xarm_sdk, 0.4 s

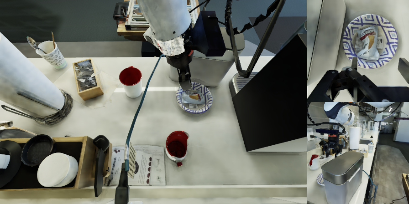R 682 104 160, -5 37 -93, 100 4 -4, 68. Camera 982 5 557, -46 -3 -89, -6 100 0
arm.set_servo_cartesian([681.5, 104.1, 159.6, -177.8, -21.8, 91.7])
arm.set_gripper_position(657)

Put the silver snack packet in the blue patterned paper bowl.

arm.set_servo_cartesian([684.2, 102.9, 160.7, -177.7, -21.5, 91.7])
arm.set_gripper_position(665)
